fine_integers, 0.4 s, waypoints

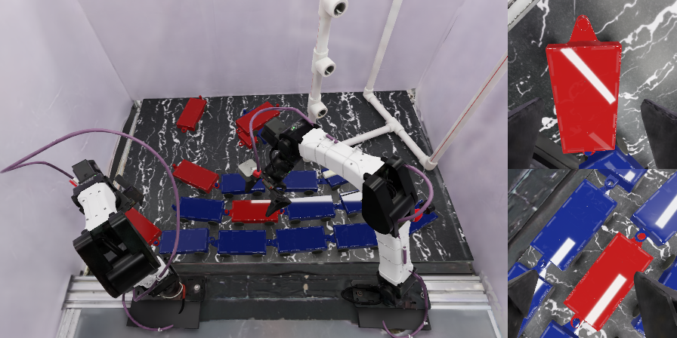R 208 59 165, -53 64 -55, 77 63 -1, 91. L 197 464 82, 26 26 -93, 81 -59 6, 92. Camera -175 15 939, 53 6 -84, 4 -100 -5
20813,5897,16472,-9466,-19790,-4970,9111,19682,46446,8242,-26511,-13671,-5391,9170

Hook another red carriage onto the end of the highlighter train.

20808,5897,16471,-9465,-19788,-4970,9164,27491,37342,12902,-28358,-8066,-7268,9180
